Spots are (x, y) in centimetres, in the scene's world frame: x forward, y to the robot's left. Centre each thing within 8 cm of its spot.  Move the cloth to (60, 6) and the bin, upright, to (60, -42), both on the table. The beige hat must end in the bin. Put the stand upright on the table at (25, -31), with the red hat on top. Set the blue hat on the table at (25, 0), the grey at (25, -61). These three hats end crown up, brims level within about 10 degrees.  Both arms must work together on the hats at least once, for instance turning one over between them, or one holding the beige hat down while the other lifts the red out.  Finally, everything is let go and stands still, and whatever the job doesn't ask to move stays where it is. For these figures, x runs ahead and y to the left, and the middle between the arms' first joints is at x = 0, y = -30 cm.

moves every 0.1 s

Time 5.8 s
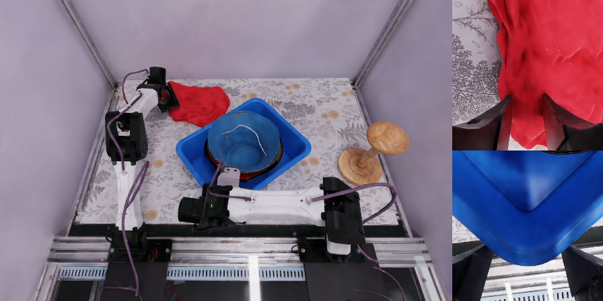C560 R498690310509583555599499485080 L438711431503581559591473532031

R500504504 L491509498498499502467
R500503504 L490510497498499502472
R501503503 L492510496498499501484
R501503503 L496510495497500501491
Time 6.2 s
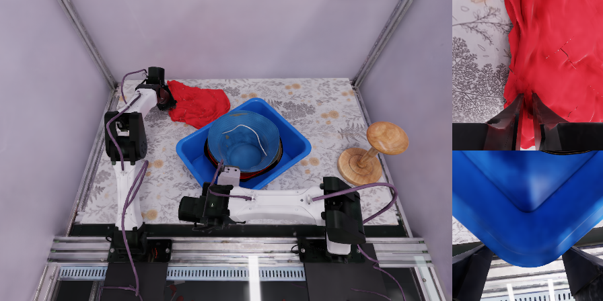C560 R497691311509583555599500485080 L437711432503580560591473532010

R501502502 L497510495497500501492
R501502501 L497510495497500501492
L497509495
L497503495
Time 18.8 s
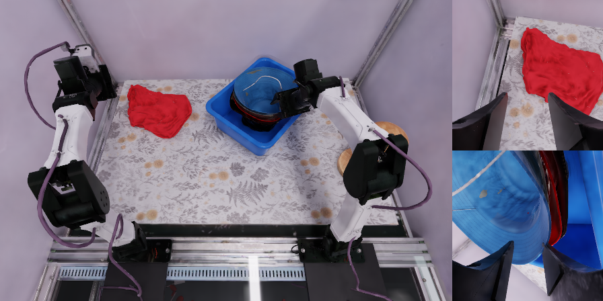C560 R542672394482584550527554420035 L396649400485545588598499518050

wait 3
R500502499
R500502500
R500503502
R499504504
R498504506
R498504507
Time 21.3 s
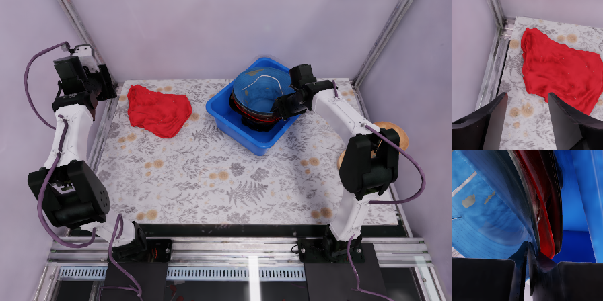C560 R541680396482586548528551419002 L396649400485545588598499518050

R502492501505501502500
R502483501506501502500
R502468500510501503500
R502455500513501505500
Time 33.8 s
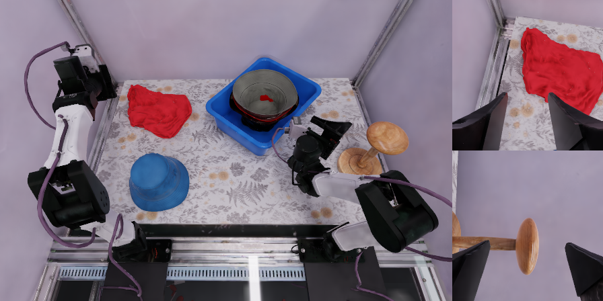C560 R591663363569502572500400502091 L396649400485545588598500518050

R507499496501506500500
R505500497500504499500
R505501498500504499500
R504501498500503499500
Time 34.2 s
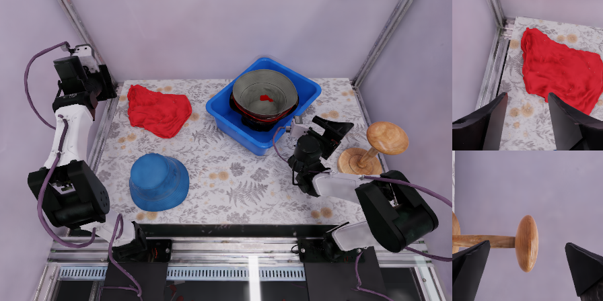C560 R591662362571501571501400501091 L396649400485545588598500518050

R504501499499503499500
R503503500
R501504501
R500503501
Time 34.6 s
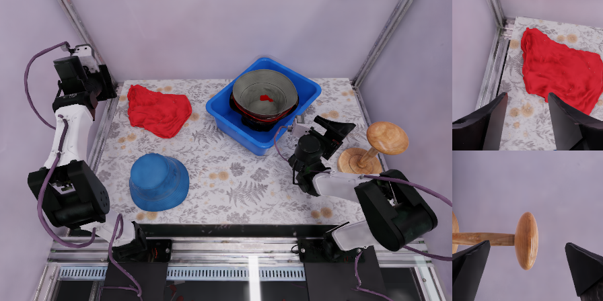C560 R593663362572501569500400501091 L396649400485545588598500518050

R499502501
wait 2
R505500499500502500500
R511500498500504500500
R526500494500509500500
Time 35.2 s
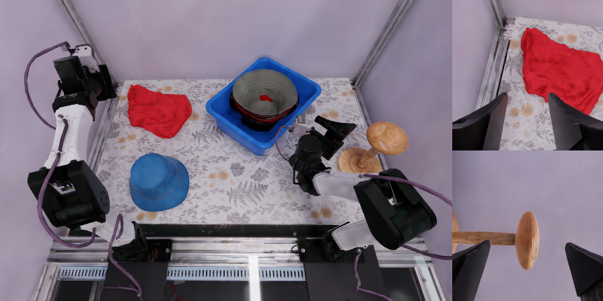C560 R594663362574501567500400502091 L396649400485545588598500518050

R538501491500513500500
R544501487500516500500
R545501485500517500500
R539501485500515500500
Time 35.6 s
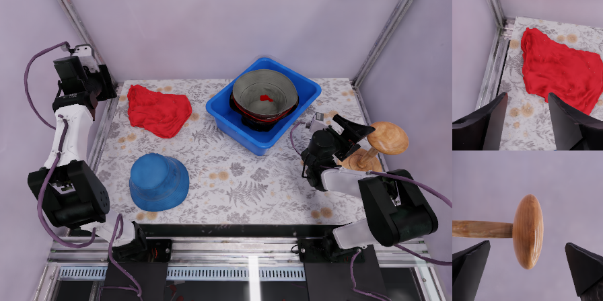C560 R608663358585501553500400502091 L396649400485545588598500518050

R535501486500513500500
R526500488501510500500
R520500491501508500500
R511500495501504500460
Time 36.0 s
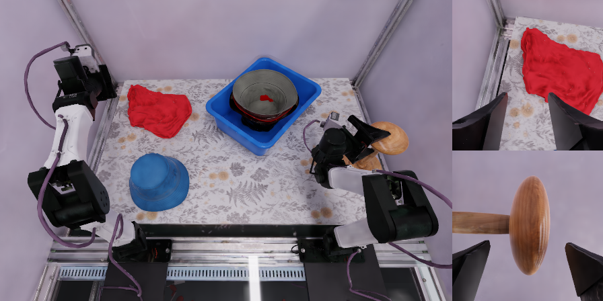C560 R617663354590501543500400502091 L396649400485545588598500518050

R505500497501502500460
R501499499501500500460
R500499500501500500460
R500500500501500500460
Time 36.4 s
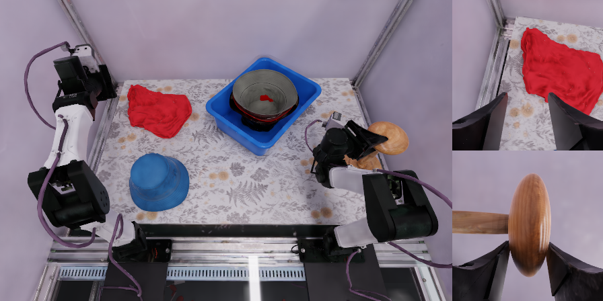C560 R618663354591501542500400502043 L396649400485545588598500518050

R500501500501500500460
R500501500501500500460
R500501500501500500460
hold
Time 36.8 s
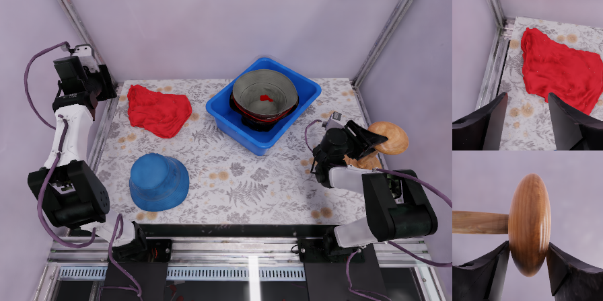C560 R618663354591501541500400502043 L396649400485545588598500518050

hold
hold
hold
hold
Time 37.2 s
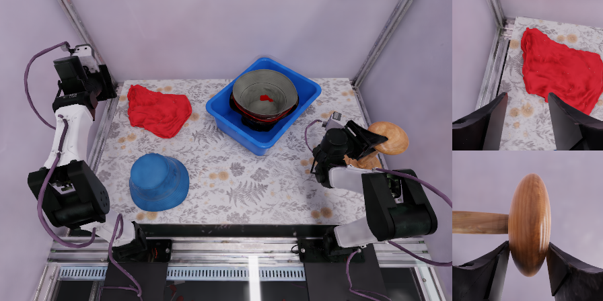C560 R618663354591500541499400502043 L396649400485545588598500518050

hold
R500495500
R500489500
R500483500
R500476500
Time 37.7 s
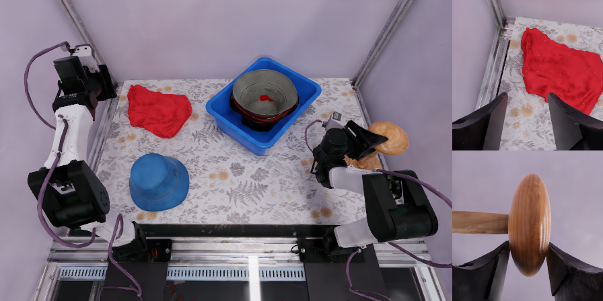C560 R618663353591501542500400503043 L396649400485545588598500518050

R500474500
R500472502
R500473504503500500490
R500474504505499500490
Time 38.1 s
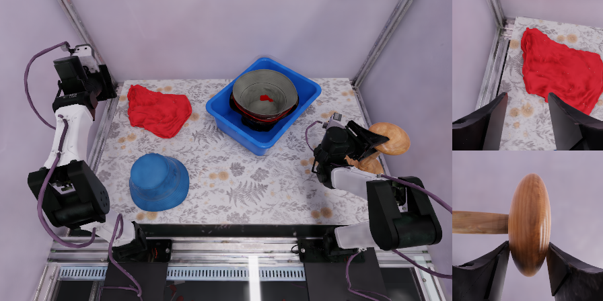C560 R618662353591503541500400507043 L396649400485545588598500518050

R500475504506499500490
R500475503506499500490
R500475503506500500490
R500476503506500500490
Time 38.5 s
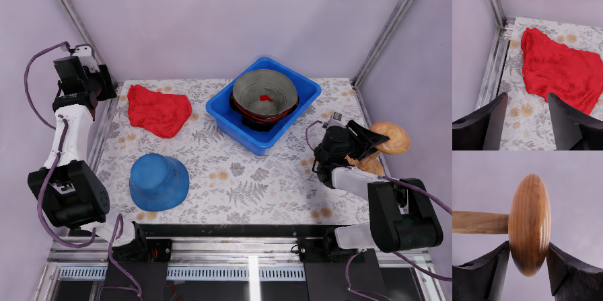C560 R618661353591503542500400507043 L396649400485545588598500518050

R500477503507500500490
R499483503505500500490
R499492502
hold
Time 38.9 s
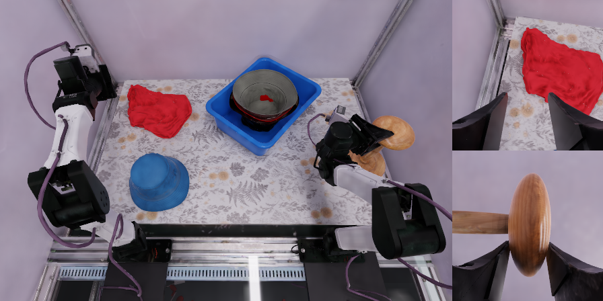C560 R618656354591501542500400501043 L396649400485545588598500518050

hold
hold
hold
hold
